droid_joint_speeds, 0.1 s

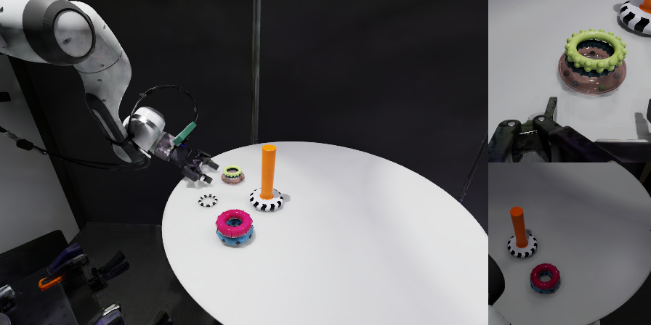R joints 21 50 8 -98 -84 115 -35, 661 144 20, 52 -69 -50, -81 -59 -2, 88. Camera 185 -493 500, 61 63 -48, 71 -70 -1

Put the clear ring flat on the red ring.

[0.00, 0.00, 0.00, 0.00, 0.00, 0.00, 0.01, 0.00]
